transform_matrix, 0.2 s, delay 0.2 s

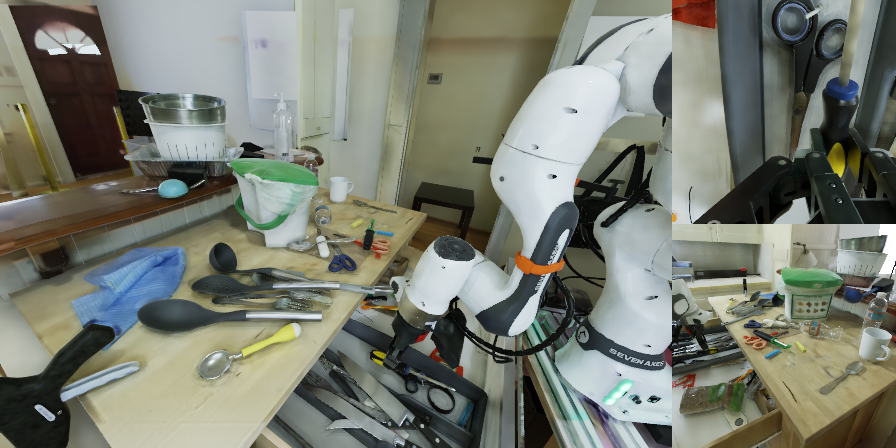R 440 83 -133, 20 -3 -98, 27 96 3, 22. Camera 473 542 440, 22 -87 -44, -96 -27 5
matrix: -0.943 0.267 0.199 0.440 0.266 0.963 -0.029 0.083 -0.199 0.026 -0.980 -0.133; gripper: 0.022

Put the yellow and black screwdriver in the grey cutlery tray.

matrix: -0.941 0.265 0.208 0.440 0.266 0.964 -0.024 0.084 -0.207 0.032 -0.978 -0.150; gripper: 0.000
